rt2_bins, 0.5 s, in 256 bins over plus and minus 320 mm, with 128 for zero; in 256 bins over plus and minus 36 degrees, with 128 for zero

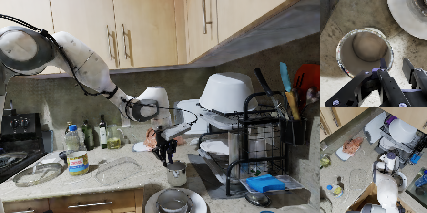R 599 -115 113, 10 -1 -99, -99 6 -10, 31. Camera 88 -642 457, 68 73 -12, 72 -69 -8

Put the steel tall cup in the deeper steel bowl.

0 129 128 116 128 128 128 166
